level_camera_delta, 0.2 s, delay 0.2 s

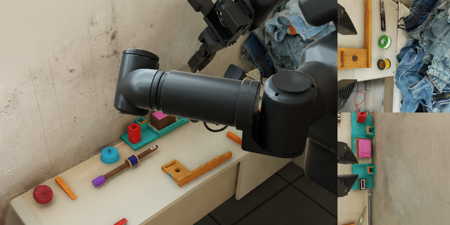R 82 676 1096, -32 87 38, 77 1 64, 20. L 267 824 1069, 60 58 56, 68 0 -73, 81. Camera 904, 0 61 79, 100 0 0

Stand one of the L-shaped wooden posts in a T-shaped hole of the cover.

R500498502502500500501 L513506508500500499501
